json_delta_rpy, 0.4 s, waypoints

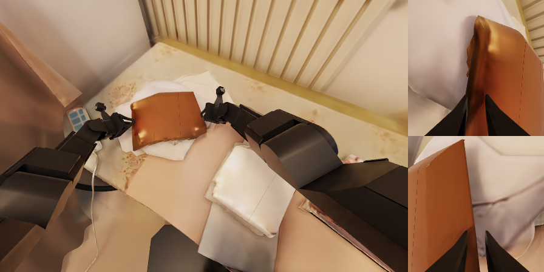R 690 27 88, 46 56 -69, 14 -82 -56, 21. L 654 334 89, 64 -45 -62, 16 -72 68, 22. Base. Camera 218 26 710, 51 0 -86, -1 -100 -1

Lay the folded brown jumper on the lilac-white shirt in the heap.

{"right": {"position": {"x": -19.9, "y": 4.3, "z": 23.5}, "rotation": {"roll": -0.4, "pitch": 2.3, "yaw": 1.1}, "grip": 0.22}, "left": {"position": {"x": -11.2, "y": -10.4, "z": 21.3}, "rotation": {"roll": -0.5, "pitch": 2.3, "yaw": -0.3}}, "base": {"forward": 0.0, "left": 0.1, "turn_left": 0.0}}
